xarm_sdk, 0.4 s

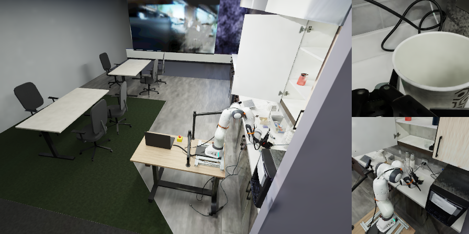R 611 -9 245, 90 -28 -35, -33 -94 -10, 81. Camera -116 -1711 1646, -20 82 -54, 97 24 0
arm.set_servo_cartesian([611.0, -9.0, 244.5, -163.8, -68.7, -34.6])
arm.set_gripper_position(784)

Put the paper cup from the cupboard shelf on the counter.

arm.set_servo_cartesian([622.0, -52.4, 122.9, -165.2, -69.5, -38.5])
arm.set_gripper_position(783)
